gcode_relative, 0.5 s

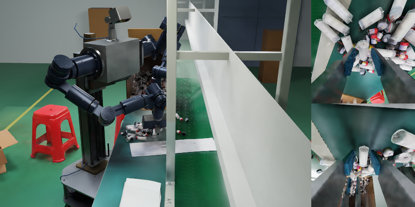R 280 15 28, -38 38 -84, -70 -71 0, 31. L 216 128 61, -1 1 -100, -45 -89 0, 31. Camera 1254 -1414 842, -53 78 -34, 83 56 0

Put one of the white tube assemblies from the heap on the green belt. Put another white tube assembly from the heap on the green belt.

T1 G91 G1 X-0.7 Y0.2 Z-4.3 A0.0 B0.0 C0.0 S30.2
T2 G91 G1 X0.3 Y1.5 Z-6.0 A0.0 B0.0 C0.0 S29.5
